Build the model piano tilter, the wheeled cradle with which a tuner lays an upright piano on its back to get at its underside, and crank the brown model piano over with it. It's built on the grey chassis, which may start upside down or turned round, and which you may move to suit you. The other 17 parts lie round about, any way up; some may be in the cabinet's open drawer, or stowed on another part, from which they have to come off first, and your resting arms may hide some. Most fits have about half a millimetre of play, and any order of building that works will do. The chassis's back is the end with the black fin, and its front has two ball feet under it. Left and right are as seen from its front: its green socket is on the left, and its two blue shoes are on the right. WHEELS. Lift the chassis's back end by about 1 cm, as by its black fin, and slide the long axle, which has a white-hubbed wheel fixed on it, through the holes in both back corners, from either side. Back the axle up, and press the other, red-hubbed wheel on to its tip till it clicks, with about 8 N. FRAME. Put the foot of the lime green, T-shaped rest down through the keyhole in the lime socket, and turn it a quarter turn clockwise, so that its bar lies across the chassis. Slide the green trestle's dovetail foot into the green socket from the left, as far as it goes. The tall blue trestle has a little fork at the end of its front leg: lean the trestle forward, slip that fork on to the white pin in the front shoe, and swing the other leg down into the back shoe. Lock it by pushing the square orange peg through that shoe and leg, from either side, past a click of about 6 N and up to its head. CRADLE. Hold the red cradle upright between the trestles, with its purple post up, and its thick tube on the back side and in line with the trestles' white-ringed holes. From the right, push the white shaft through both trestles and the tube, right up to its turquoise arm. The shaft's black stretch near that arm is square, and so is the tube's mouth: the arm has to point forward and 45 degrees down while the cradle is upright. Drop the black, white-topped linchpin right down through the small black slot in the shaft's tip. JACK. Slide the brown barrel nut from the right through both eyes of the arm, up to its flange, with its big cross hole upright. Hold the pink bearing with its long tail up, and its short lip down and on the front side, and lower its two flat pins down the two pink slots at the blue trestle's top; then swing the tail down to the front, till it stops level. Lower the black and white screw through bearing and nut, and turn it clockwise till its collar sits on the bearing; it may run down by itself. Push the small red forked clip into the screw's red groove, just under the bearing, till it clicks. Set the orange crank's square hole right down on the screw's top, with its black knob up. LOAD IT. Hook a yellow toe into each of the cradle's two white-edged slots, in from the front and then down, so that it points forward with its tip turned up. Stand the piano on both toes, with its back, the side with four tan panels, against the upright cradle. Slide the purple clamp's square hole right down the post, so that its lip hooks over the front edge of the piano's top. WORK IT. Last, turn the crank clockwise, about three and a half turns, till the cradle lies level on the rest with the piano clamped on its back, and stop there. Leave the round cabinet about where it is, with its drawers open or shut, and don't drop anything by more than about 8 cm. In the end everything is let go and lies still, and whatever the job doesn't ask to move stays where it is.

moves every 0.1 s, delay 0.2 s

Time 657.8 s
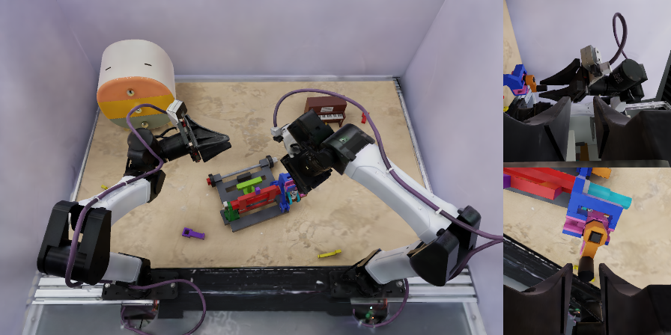C561 R531694343480595526579500561030 L486668368591489540487401501025

R500502500
R500502500
R500502500
R500502500
R500502500
R500502500
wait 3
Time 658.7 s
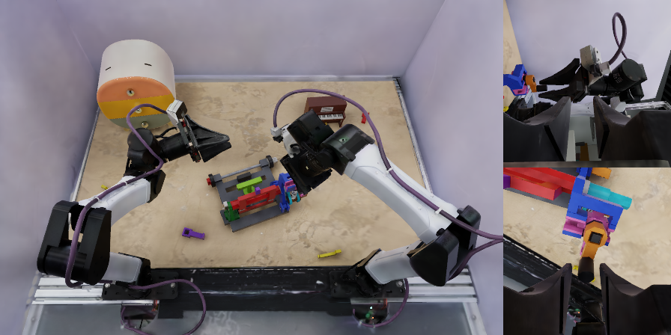C561 R531694343480595526579500561031 L486668368591489540487401501025

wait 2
R503496496
R507492492
R514484487500502500500
R521478482499504500500
R530474487499512501500
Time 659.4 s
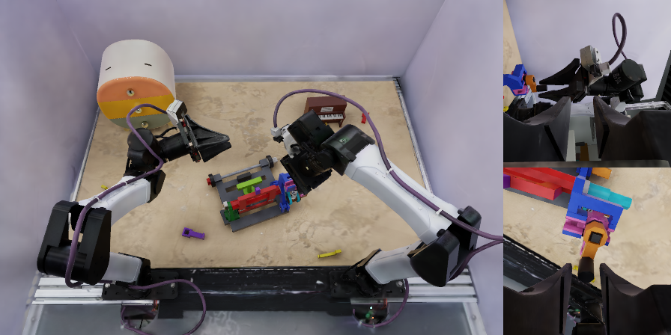C561 R531694343480594526579500561031 L486668368591489540487401501025

R535472494499520501500
R542476512501532502500
R546481524503539503500
R548496541508541502500
